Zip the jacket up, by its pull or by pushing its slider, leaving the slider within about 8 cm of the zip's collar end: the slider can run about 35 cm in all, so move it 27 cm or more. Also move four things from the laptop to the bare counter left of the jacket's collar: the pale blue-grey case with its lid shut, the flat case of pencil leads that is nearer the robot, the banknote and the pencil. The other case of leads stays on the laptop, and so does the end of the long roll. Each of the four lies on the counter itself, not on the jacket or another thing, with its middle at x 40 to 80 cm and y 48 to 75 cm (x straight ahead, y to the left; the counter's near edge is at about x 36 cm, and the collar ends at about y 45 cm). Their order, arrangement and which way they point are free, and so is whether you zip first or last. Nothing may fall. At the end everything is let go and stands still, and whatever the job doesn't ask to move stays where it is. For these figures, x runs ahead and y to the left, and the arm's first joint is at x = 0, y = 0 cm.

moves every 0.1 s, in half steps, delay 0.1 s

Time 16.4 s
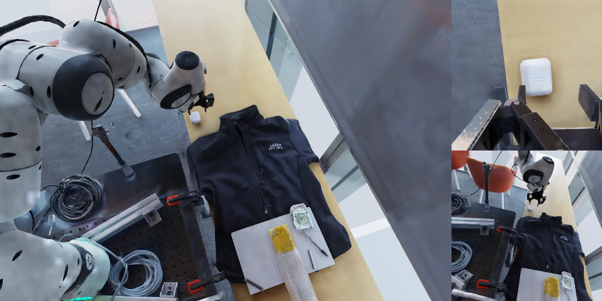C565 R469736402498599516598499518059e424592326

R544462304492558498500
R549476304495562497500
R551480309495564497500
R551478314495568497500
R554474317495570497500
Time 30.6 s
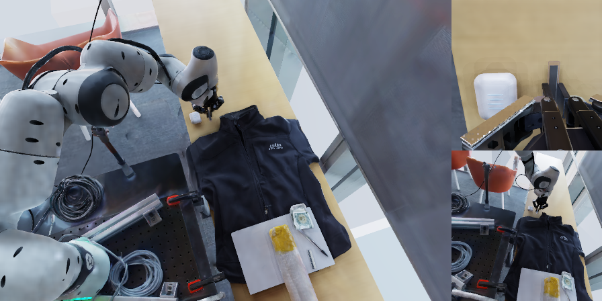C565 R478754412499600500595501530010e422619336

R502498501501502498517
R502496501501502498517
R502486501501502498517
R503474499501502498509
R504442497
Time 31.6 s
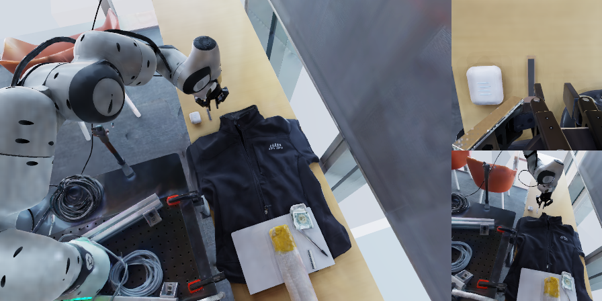C565 R484741414503600503596496529027e423611334

R576422326493504510500
R582454313495504511500
R585472317498504510500
R585478326501504507500
R584478336504504506500
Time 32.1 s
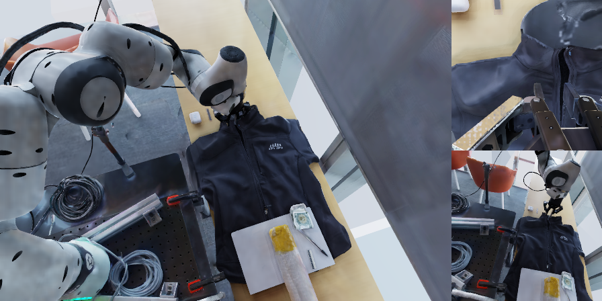C565 R505732386501600499596499527027e431597326

R584478343504504506500
R585476345506504507500e559454437
R587476349506504507500e560460435
R589476350506504505500
R589476354506504505500
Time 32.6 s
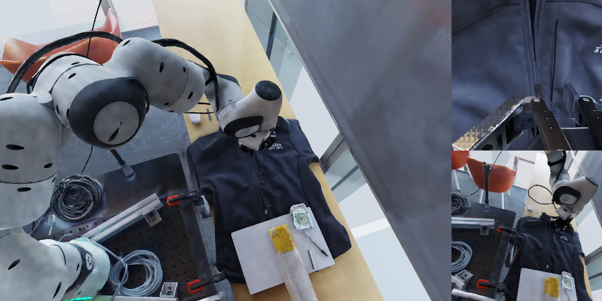C565 R528733353499600498597501524027e444594316

R588478358506504505500
R589480361506504505500
R589480369506502505500
R589484374506502505500
R581490390506502507500
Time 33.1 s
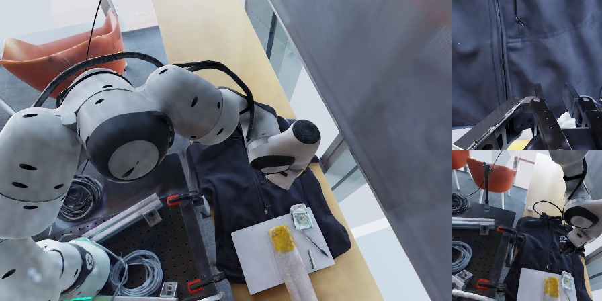C565 R547731327500600499598501522027e455595306

R572494404506502507500
R559496426506500507500
R549498444504500506500
R532496464504500506500
R521494479504500506500
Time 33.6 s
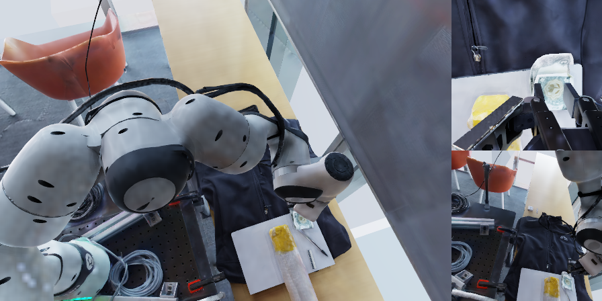C565 R561732308499600500598501520027e464599298

R507492494504498506500
R499490502504498506500
R495490506504498506500
R493488506504500506500
R491488505504500506500
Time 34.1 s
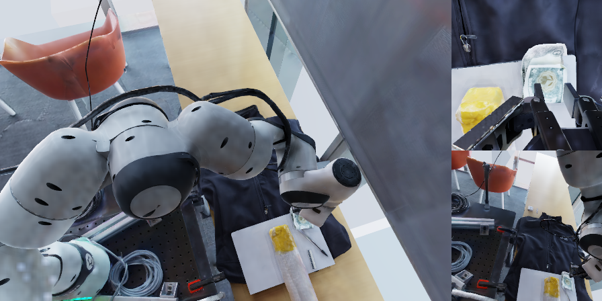C565 R564732306499600500598501521027e466601297

R491488505504500506500
R493488501
R496490500
R496492498
R496494498
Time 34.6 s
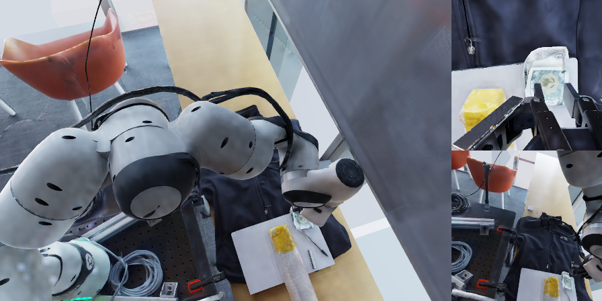C565 R563732306496600501598503521027e466601296

R496494500
R496496500
R496496500
R496496500
R496496500
R496498500
R496498500
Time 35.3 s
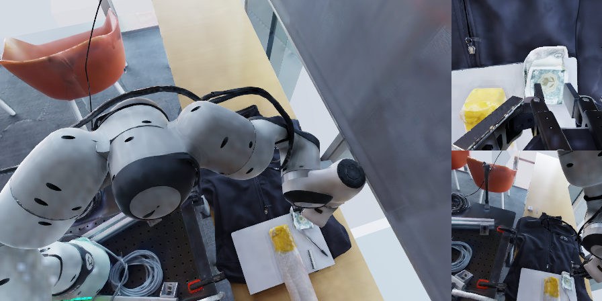C565 R563731306496600502598504521027e466601296

R495500497
R496500498
hold
hold
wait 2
R500516500500498500540
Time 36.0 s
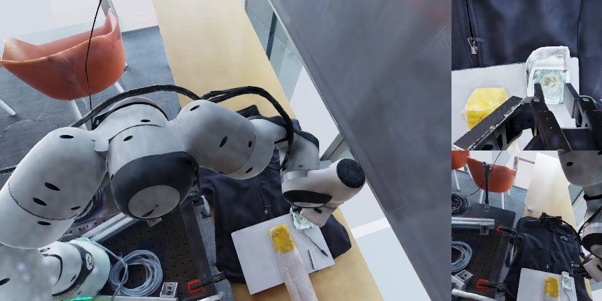C565 R562731306496600502598504521027e466600296

R500532500501498498540
R500560500501498498540
R504586502501496498540
R509596504500498496540
R516598503500498496531
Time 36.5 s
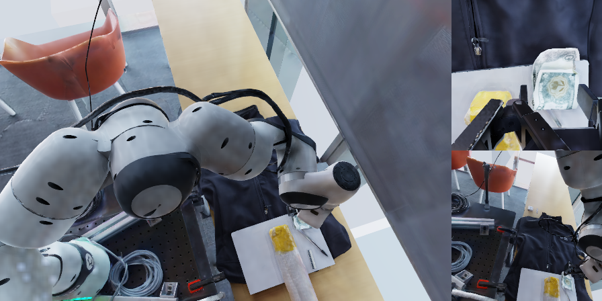C565 R560736306494600501597506522061e466602297

R524582505501500494522
R530568507503500495513
R530552507503500495500
R530544507504500495500
R530538507504500495500
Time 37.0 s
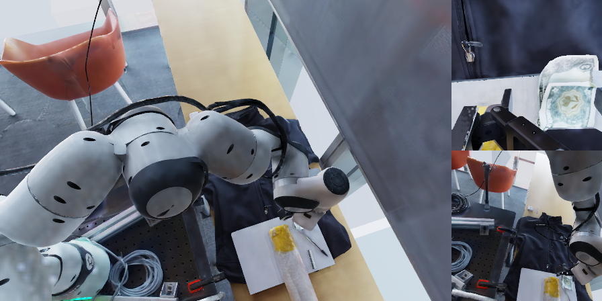C565 R558747305494600500597506523087e468609298

R527534508504500495500
R527530508504500495500
R525526508503500495500
R525524508503500495500
R523524507503500495500
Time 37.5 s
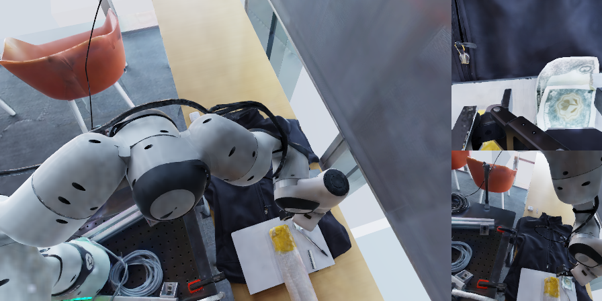C565 R559748305494600500597506523087e469611298

R523522507503500495500
R520522505
R514516502
R508508502
R504502502
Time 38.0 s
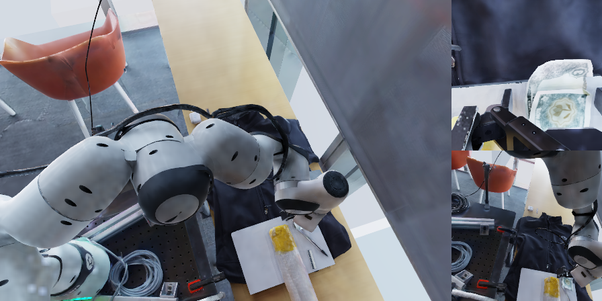C565 R562751306496600501597504523087e470614297

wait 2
R497498501
R496498500
R496498500
R496498500
R496498500
R496498500
R496498500
R496498498500500500460
R496498498500500500460
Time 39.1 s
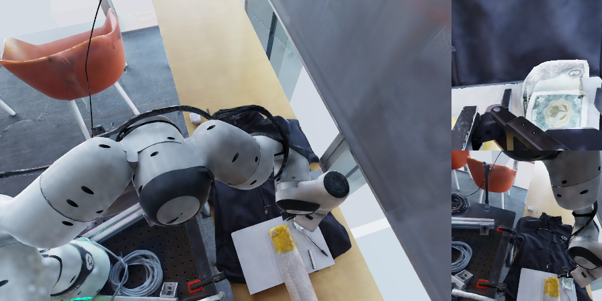C565 R563751306497600501597503523086e471615297

R495498497502500501460
R488504497501500503460
R485508495500500504460
R486508493500500504460
R487508494500500504460
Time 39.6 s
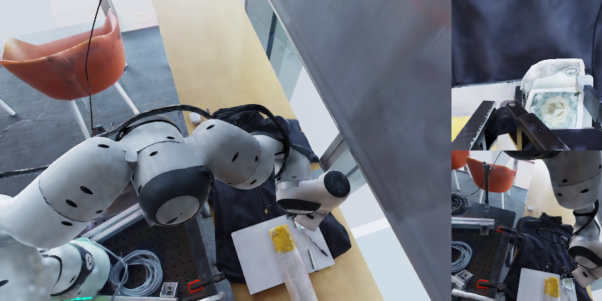C565 R564750307498600502597502522066e470613297

R487508494
R487508494
R487506494
R487506494
R487506494
R487506494
R487506494
R487506494
R491492496
R495476497
R500438509
R505400522
R485378559
R459372591
R420400617496498498490
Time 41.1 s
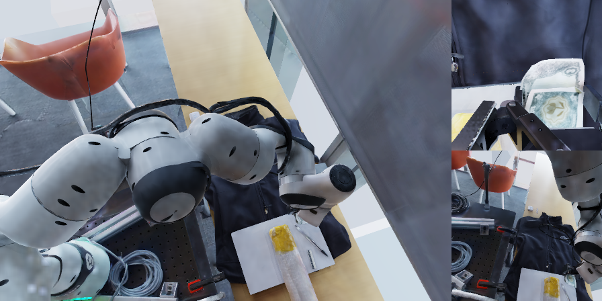C565 R562740314496600504597503524066e467608299

R391432627494500499490
R378458626492500498490
R382472619492502494490
R390474614493502492490
R396474612494502490490
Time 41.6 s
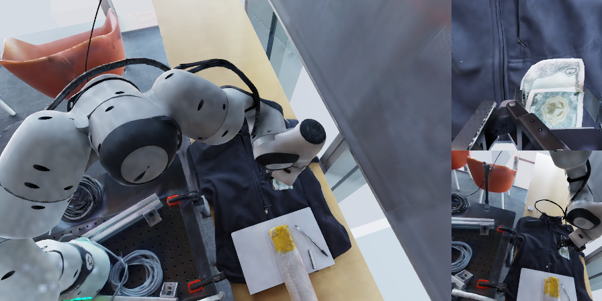C565 R541735339493600504596506526066e455598308

R400470616495502491490
R401470619498502490490
R403470624498504490490
R404470627498504490490
R406472628500502491490e441482527
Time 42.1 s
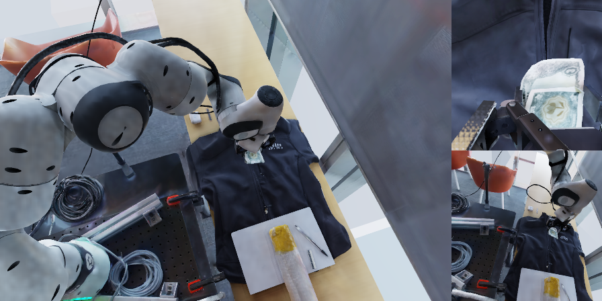C565 R516734365494600502596505528066e441594318

R407472631500502491490e443488526
R407474631500502491490
R410472634501502489490
R413474640501502489490
R413476645502502490490
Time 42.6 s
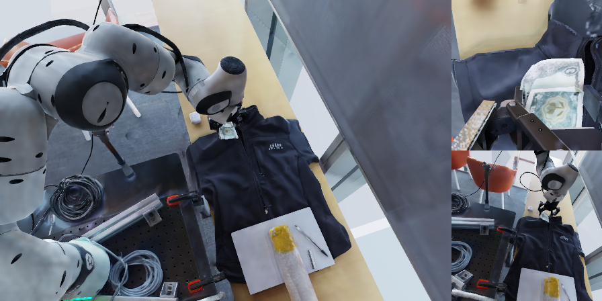C565 R494734386494600501595505529066e430594324

R414482647502504490490
R416488648500504491490
R416494648497502492490
R414498652497502492490
R421522646499502493490
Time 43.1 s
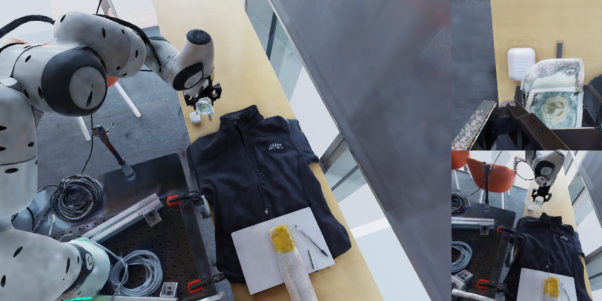C565 R470731413496600503595503530065e419599331

R428544641499504493490
R455570614499504493490
R478588589498504490490
R501586563500502491490
R513576546500502491490
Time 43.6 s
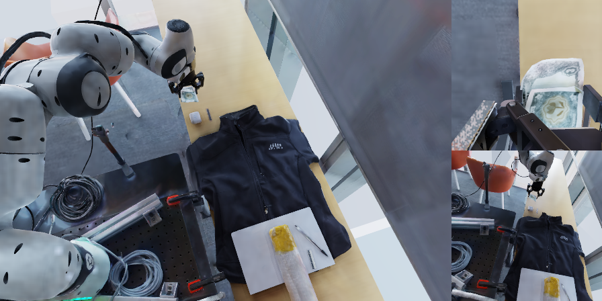C565 R456741428496600502595503530065e414613336

R517554539501502494490
R519536535501504494490
R519520534503504495490
R517512530502504496490
R513504528
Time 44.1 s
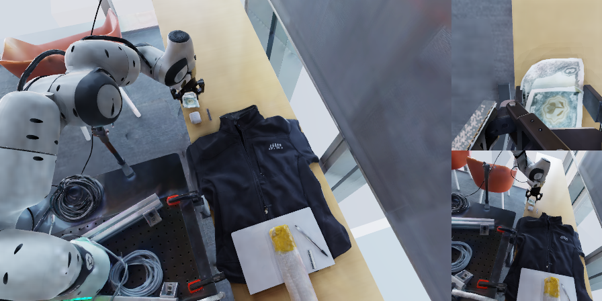C565 R456753430498600501595502531065e415625338

R512502526
R510500525
R509500522
R509496522
R510494520
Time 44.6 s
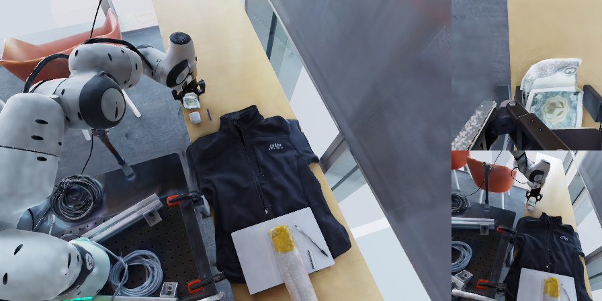C565 R457755431497600502595502531065e416627338

R510494520
R510494520
R508494520
R508494520
R506494516
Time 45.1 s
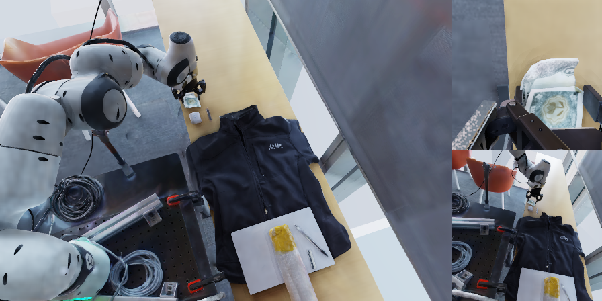C565 R458755432498600501596501529065e416629338

R503494512
R501496507
R499496502
hold
hold
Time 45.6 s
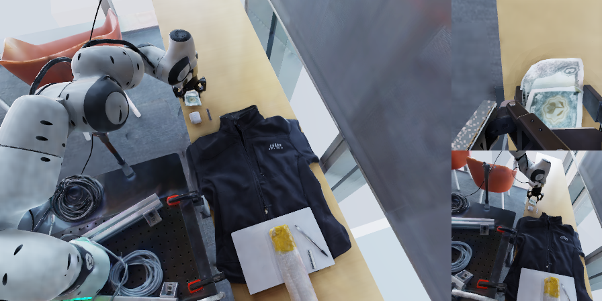C565 R458754434499600502596500529065e417630338

hold
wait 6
R499498497500500500516
R499498497500500500516
R499486497500500500516
R499476497500500500511
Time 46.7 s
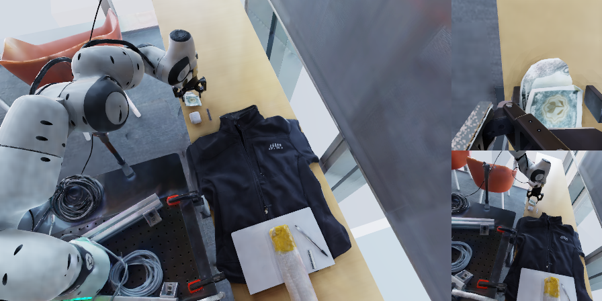C565 R458754433499600502596500529074e417630338

R502446496
R501418494
R516390472498496499500
R529370448498492499500
R557386403498488499500
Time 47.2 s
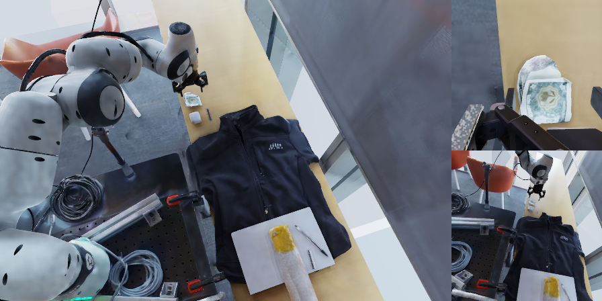C565 R460745434499600503596500529081e417622337

R577408366497486501500
R593442343498486499500
R601468335500484500500
R602484336503484499500
R602488341503482499500
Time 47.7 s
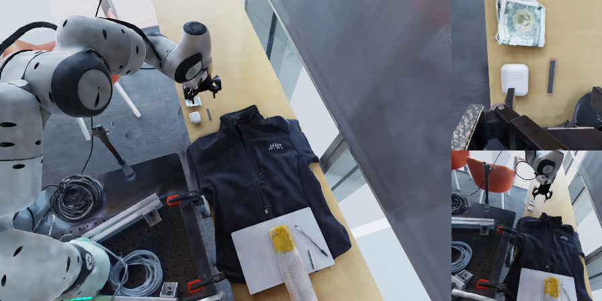C565 R476732412499600500594501535081e421601331

R602486347505482498500
R599482352507482499500
R599480357507480499500
R600480359507480499500
R603480363507480499500
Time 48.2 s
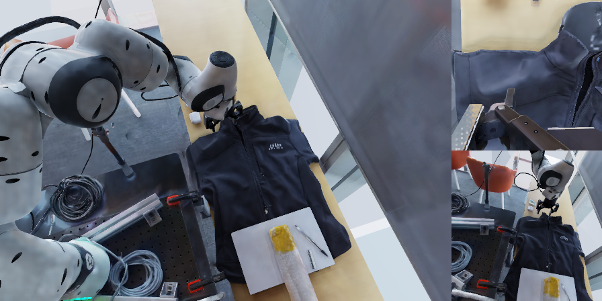C565 R496733383500600499589501545081e430592323

R605482364507480499500
R606484365507480499500e568468432
R608484365508480497500e568474431
R611484365508480497500
R613484365506480496500
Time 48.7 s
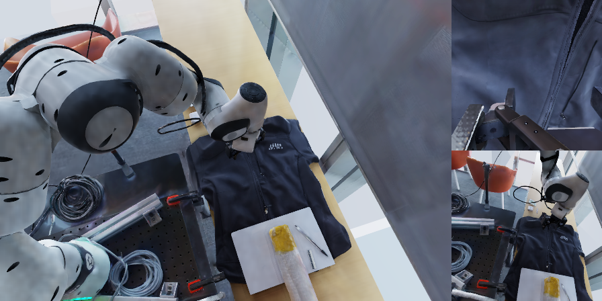C565 R517732353498600500583502555081e444587312

R615484366506480496500
R615486366505480494500
R617488365505480494500
R619490366505480494500
R623490368504482495500
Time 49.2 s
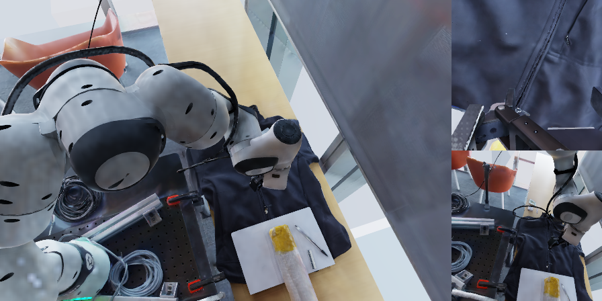C565 R534731328498600501578501563081e454586301

R627492368504482495500
R625498373502484496500
R621504376501484498500
R611510391501486498500
R603512405501488498500
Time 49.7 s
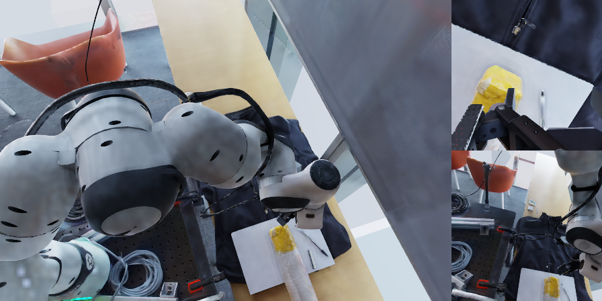C565 R553728302500600502572499569081e463588289

R590512423501490498500
R578512438501490498500
R564512455501492498500
R551510467500494500500
R538510480
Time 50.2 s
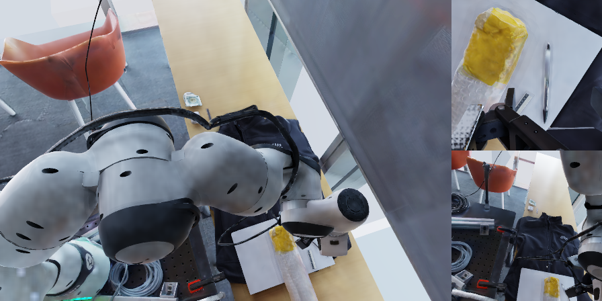C565 R565729288500600503570498572081e469593282

R531508490
R525508494
R523508493
R521506492
R521506492
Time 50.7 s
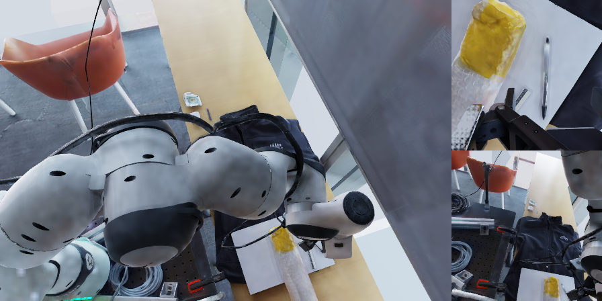C565 R567729288500600503569498572081e470595281

R518506491
R512506493
R507504494
hold
hold
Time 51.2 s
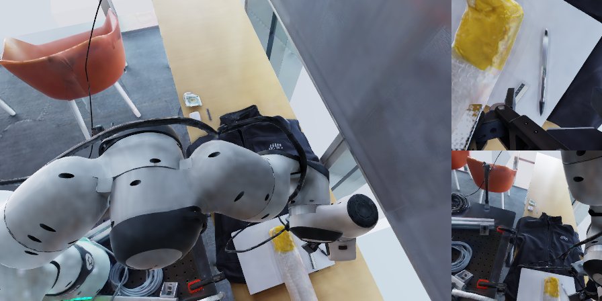C565 R569730287500600502568498573081e471597281

hold
R497496501
R497498501
R497498501
R497498501
R497498501
R497498501
hold
R497510501500502500460
R496524500500502500460
R496552500500506500460
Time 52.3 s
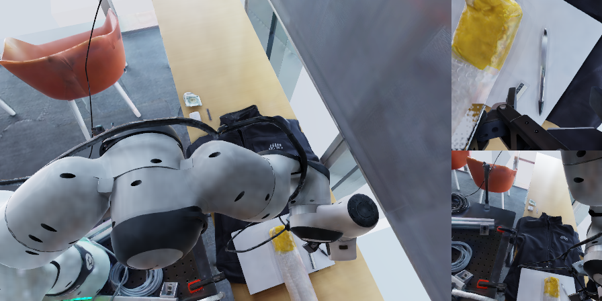C565 R569730287500600502568498573074e472598281

R496576498500508500460
R502584501501508498468
R511582505503508495478
R516568508503506493487
R520554509503506493500
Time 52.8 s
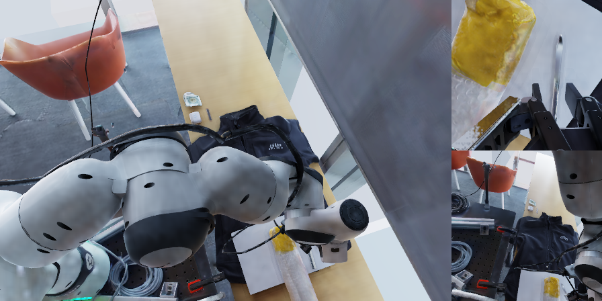C565 R566741286497600501569501573029e474603282

R521540508503506493500
R521532508503506493500
R521526508505508494500
R519522507505508494500
R519520507505508494500
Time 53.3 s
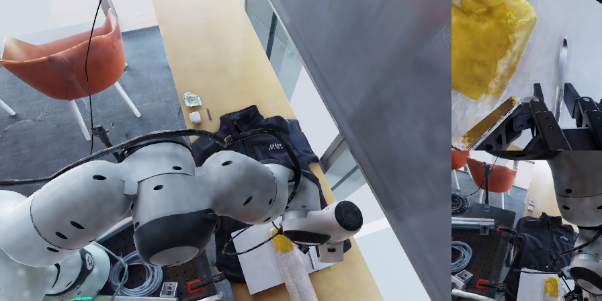C565 R566747286497600500568502573028e475608282

R516520508505508494500
R516520508505508494500
R516520508505508494500
R515516505505508494500
R515514505505508494500
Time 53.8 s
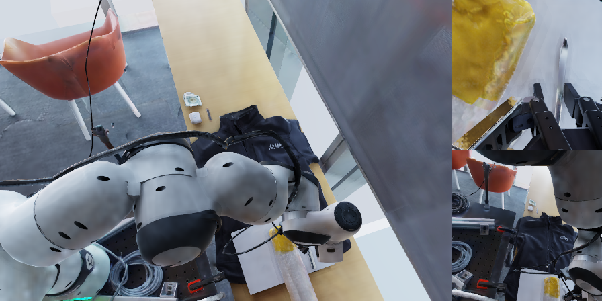C565 R566748286497600500568501573028e475609282

R515512505505508494500
R516512508505506494500
R516512508505506494500
R513510506504506495500
R508508502502504496500
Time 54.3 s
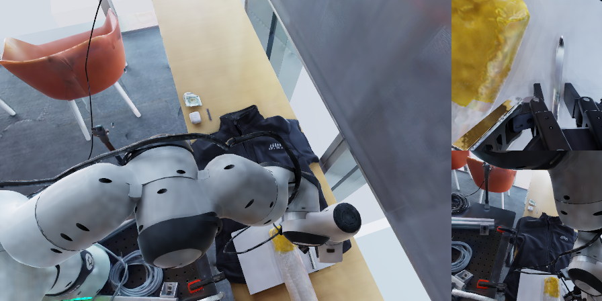C565 R568749287499600502570499572028e476610282

R504508502
R500506500
R497506501
R497506501
R497506501
R497506501
R497506501
R497506501
R497506501
R497506501
R501506503500500500472
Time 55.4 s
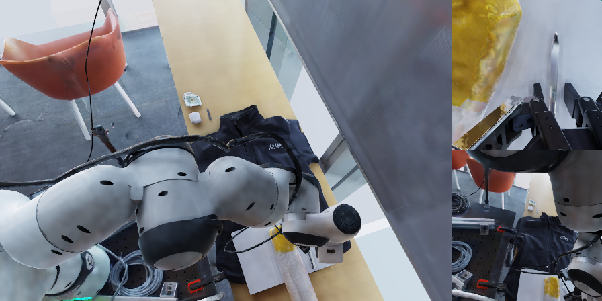C565 R569749287501600503571498571028e476610281

R505506504500500500472
R505506504499500502474
R502508505499500502484
R500506504499500502493
R496508503499500502493
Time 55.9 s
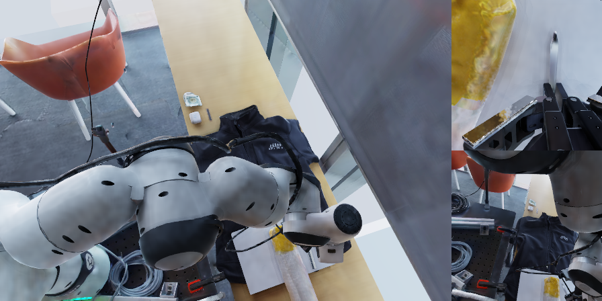C565 R570749287501600503571497570007e476611281

R496508503499498502493
R496508503
R496508503
R496508503
R495508502
R495508502
R495508502
R495508502
R495508502
R500490504
R505474504
R510432516
R515392525499500502493
R488366563498504504493
R457354595497506507493
